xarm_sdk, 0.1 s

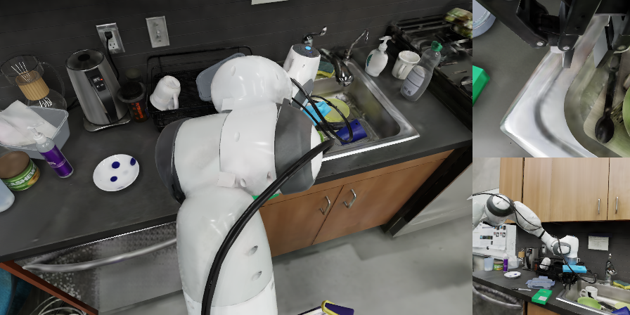R 574 -343 169, 6 7 -100, 48 -88 -4, 27. Camera 0 19 927, 57 -21 -79, -34 -94 1
arm.set_servo_cartesian([574.0, -343.0, 168.6, -177.8, -4.9, 28.7])
arm.set_gripper_position(259)

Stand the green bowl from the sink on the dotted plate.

arm.set_servo_cartesian([570.2, -375.3, 171.8, -180.7, -2.8, 33.3])
arm.set_gripper_position(252)
